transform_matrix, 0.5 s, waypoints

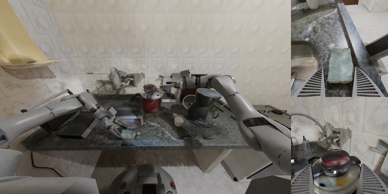R 561 -141 284, 55 77 -31, 81 -59 -2, 119. L 275 186 32, -10 -63 -77, -99 16 0, 75. Base. Camera -113 27 548, 87 0 -50, 0 -100 0
right matrix: 0.197 0.809 0.554 0.561 0.238 -0.588 0.773 -0.141 0.951 -0.020 -0.308 0.284; gripper: 0.119
left matrix: -0.126 -0.987 -0.104 0.275 -0.758 0.164 -0.631 0.186 0.640 -0.001 -0.769 0.032; gripper: 0.075
base: 0.000 0.000 0.000

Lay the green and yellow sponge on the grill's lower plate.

right matrix: 0.196 0.810 0.553 0.561 0.234 -0.586 0.776 -0.141 0.952 -0.022 -0.304 0.284; gripper: 0.120
left matrix: -0.126 -0.987 -0.104 0.273 -0.758 0.164 -0.631 0.181 0.640 -0.001 -0.769 0.021; gripper: 0.016
base: -0.001 0.000 -0.002
